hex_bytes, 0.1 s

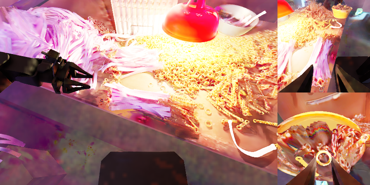R 778 387 21, 22 98 -3, 58 -10 81, 27. L -177 352 251, 94 34 1, 0 1 -100, 41. Base. Camera 578, 0 86 50, 100 0 0

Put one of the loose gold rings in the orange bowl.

6F883780B7AB80382AE5D8008008008008008009528008007FD
